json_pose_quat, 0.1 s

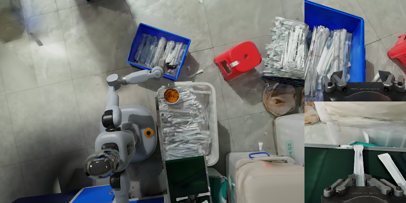R 551 -541 473, 74 5 -67, 7 -100 0, 17. L 505 600 378, 52 32 -79, 83 -40 39, 78. Camera 343 285 2004, -4 0 -100, 99 -14 -4
{"right": {"position": [0.551, -0.541, 0.473], "rotation": [0.014, -0.914, -0.030, -0.405], "gripper": 0.017}, "left": {"position": [0.505, 0.600, 0.378], "rotation": [0.023, 0.772, 0.547, 0.323], "gripper": 0.078}}

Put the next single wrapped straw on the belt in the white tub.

{"right": {"position": [0.550, -0.540, 0.484], "rotation": [0.014, -0.915, -0.029, -0.403], "gripper": 0.000}, "left": {"position": [0.505, 0.599, 0.378], "rotation": [0.024, 0.772, 0.547, 0.323]}}
